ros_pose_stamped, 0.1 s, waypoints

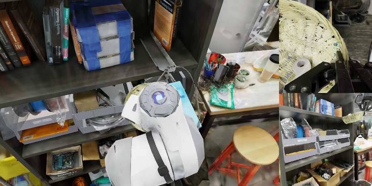R 208 -111 752, 34 -17 -92, -94 -8 -33, 6. Camera -108 35 1329, 63 -18 -75, -28 -96 0
pose: {position: {x: 0.2081, y: -0.1110, z: 0.7517}, orientation: {x: -0.711, y: 0.675, z: -0.187, w: 0.057}}
gripper: {position: 0.0063}

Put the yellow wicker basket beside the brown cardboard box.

pose: {position: {x: 0.2341, y: -0.0499, z: 0.6851}, orientation: {x: -0.712, y: 0.669, z: -0.199, w: 0.073}}
gripper: {position: 0.0005}
